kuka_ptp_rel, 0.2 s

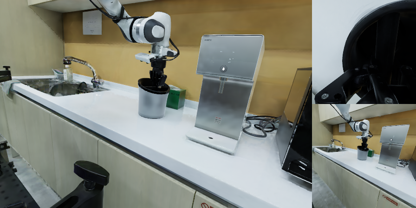R joints -5 33 -1 -85 5 124 16, 730 -52 143, 10 4 -99, 41 91 8, 28. Camera 64 -502 290, 80 53 -27, 57 -81 10

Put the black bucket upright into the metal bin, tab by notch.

PTP_REL {A1 0.05, A2 -0.01, A3 -0.07, A4 -0.06, A5 0.05, A6 0.11, A7 -0.09}
GRIP(0.0)
